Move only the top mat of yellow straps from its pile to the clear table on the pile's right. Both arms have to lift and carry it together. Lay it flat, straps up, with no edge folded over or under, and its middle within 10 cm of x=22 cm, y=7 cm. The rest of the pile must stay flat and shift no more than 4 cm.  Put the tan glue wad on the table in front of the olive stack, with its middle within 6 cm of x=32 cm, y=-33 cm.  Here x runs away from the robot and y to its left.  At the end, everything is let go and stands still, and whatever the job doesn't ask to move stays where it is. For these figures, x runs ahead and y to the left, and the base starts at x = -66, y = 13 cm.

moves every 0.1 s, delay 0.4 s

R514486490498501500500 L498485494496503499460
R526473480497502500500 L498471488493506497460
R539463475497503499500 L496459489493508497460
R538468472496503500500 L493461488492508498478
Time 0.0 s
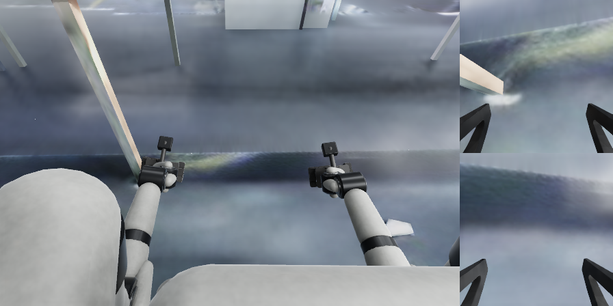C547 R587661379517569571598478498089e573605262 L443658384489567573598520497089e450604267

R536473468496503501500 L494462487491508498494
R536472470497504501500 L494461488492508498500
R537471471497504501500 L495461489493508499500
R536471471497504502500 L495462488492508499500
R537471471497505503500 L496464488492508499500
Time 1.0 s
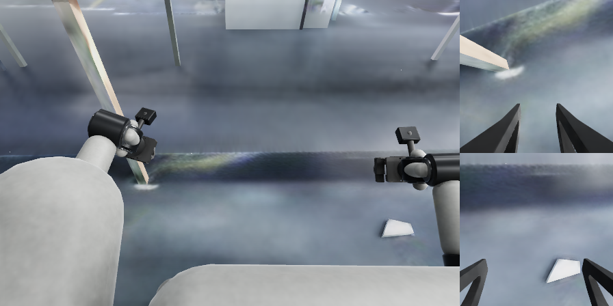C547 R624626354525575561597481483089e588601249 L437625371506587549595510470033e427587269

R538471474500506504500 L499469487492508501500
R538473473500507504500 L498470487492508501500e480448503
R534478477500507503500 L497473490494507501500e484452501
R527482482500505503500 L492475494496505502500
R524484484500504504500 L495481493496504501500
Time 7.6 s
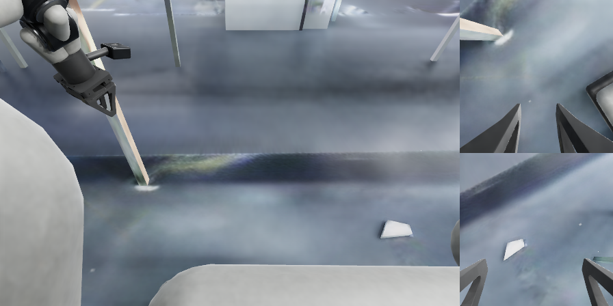C546 R677580322530578555588500452089e618572243 L433579356511598516582500443033e417520270

Re484495505 Le492495503
Re484495505 Le492495503
B505501499
B510503500
B514504500
B517506500
B518506501
B518507501
B518507501
B518507500
B518507500
B518507501
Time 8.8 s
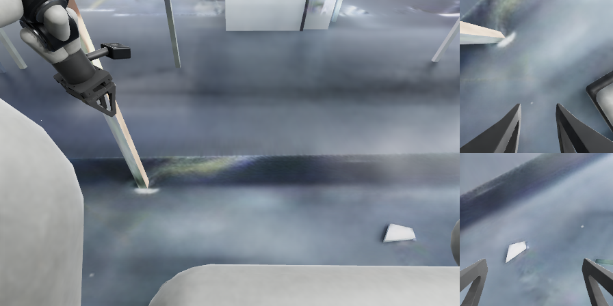C546 R680583325530578555588500453089e622575245 L436581357511598516582500443033e421522270

B518506501
B518506501
B518506501
B518507501
B518507501
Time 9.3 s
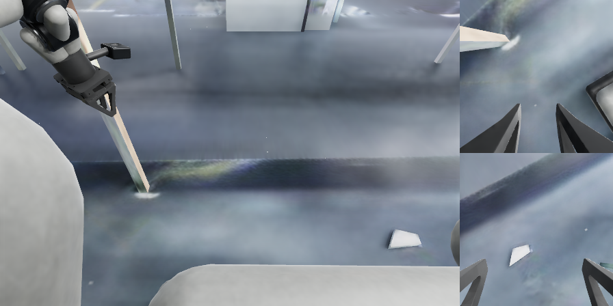C546 R677579325530578555588500452089e618571245 L434577359511598516582500442033e417518272

B518507501
B518507500
B518507500
B518507501
B518506501
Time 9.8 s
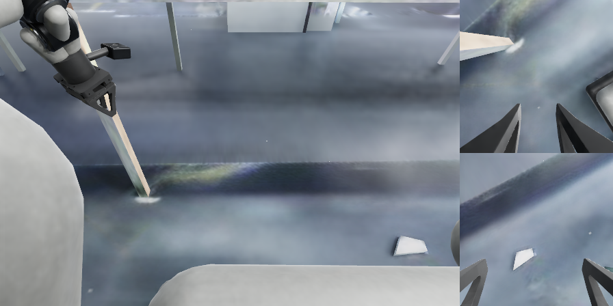C546 R674581324530578555588500453089e615573244 L430580356511598516582500443033e414521270

B518506501
B518506501
B518507501
B518507501
B518507501
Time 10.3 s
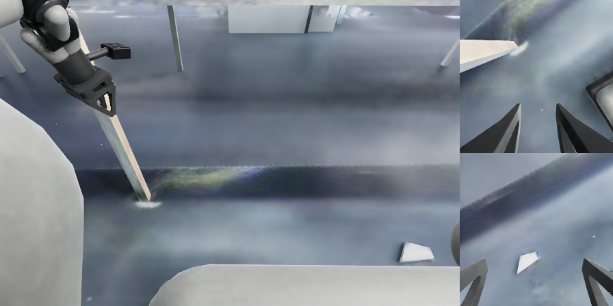C546 R680581325530578555588500453089e621573245 L436579358511598516582500443033e420520272

B518507501
B518507501
B518506500
B518506501
B518506501
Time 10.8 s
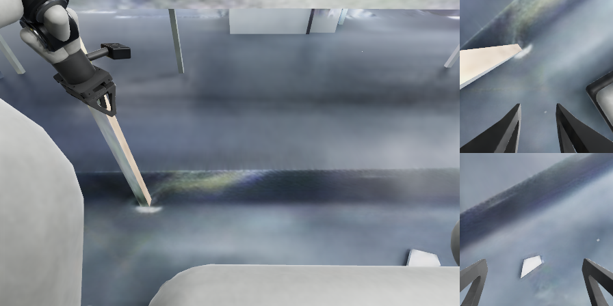C546 R675579322531578555587500452089e616571242 L432578357511598516581500442033e415519271

B518507501
B518507501
B518507501
L499499501 B519507501
L495499505 B519507500
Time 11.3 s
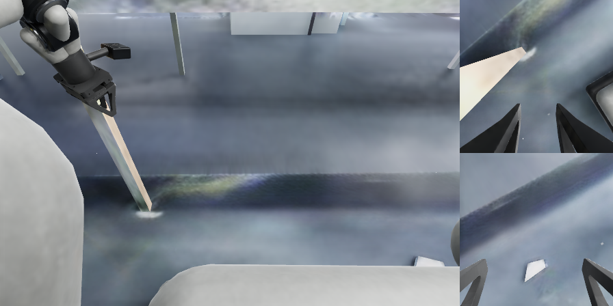C546 R679579322530578555588500452089e620572242 L436578355511598516582500443033e419519268

L490501510503500503500e500501503 B519507499
L488501514504500503500e500502503 B519507500
L484501519505499504500e501504505 B520507500
L484501520506499504500 B520507500
L476504527508498506500e501506507 B519507497
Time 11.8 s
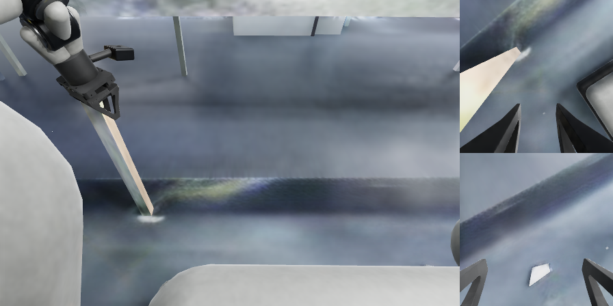C546 R675580322530578555588500452089e616572242 L436578351515598511581494442033e415518268

L480503524507499505500e501506507 B519507498
R500500500 L500500500500500500500 B481493500
L500500500500500500500 B479493499
L504499495 B477492499
L505498494 B478493500
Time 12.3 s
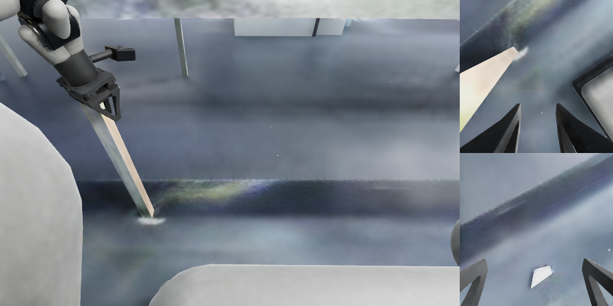C546 R678579320532578554587500450089e618571241 L442576350517598508580491440033e417516271

L500498498 B483493500
L501498498 B491496500
L501498499
L501499499
hold
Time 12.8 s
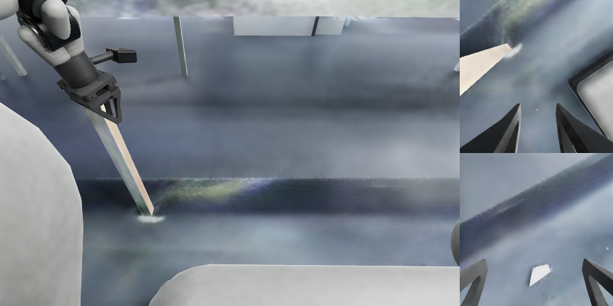C546 R676580320530578555588500452089e617572241 L439577345517598508581491442033e415517265

hold
L500498500
hold
R500503500501498499500 L500502486501500501500
R500508500503495498500 L499506471503499502500
R499508499503496499500 L497506476502499502500
R498506500502496499500 L493507476502498502500
R498504502504495498500 L497506474503500502500
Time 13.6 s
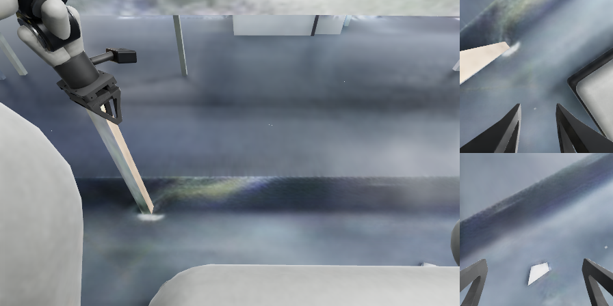C546 R673575322531578555588499452089e614567241 L437571345517598508581491442033e412510264

R499506501504495498500 L498508469502499502500
R498506500502496499500e500496486 L496504482502499502500
R499502500502497499500e501494488 L497501486
R500501501501497499500 L498501488502500501500
R500502500 L498502488
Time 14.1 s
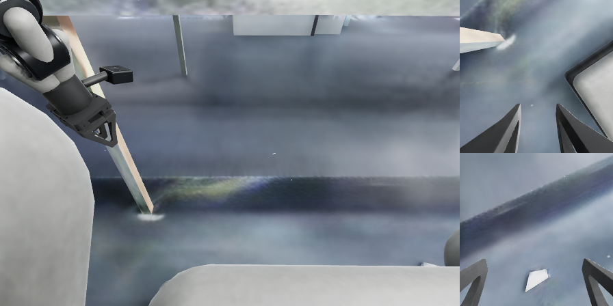C546 R673580322528574562591499459089e613568236 L437576330514598512581496442033e411504252

R499501501502498500500 L498500491502499501500
R499499502502497500500 L499499493
R499500501 L499499494502500501500
R499500501501498499500 L500499495
R500498502 L500500494
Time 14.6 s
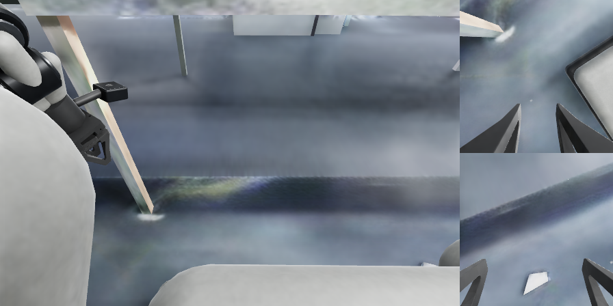C546 R673582322527572564593499463089e612568231 L436578323512598514582498443033e413500244

R499499501502498500500 L499500494
R499498501 L499499497502500501500
R500498501 L499498500
R500498501 L500498502
R499497501 L500498502
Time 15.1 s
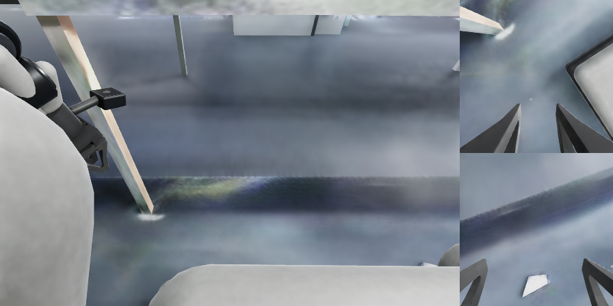C546 R673583322525571566594499465089e612568230 L436579320512598514582499443033e414498241

R499498500 L500498502
L500498502
L500498501
hold
hold
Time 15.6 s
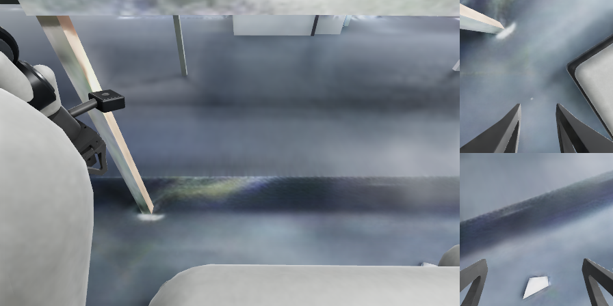C546 R673582322525570567594499466089e612568229 L436579319510598515582500443033e414497240

R500492500e500492500 L500492500e500492500
R500485500e500485500 L500485500e500485500
R500481501e499480502 L499485498e499481501
R501482501e497478503 L498489493497499499500e497481502
R500480500e496476502 L500482497e496478502
R500480500e495476502 L500479500e495477502
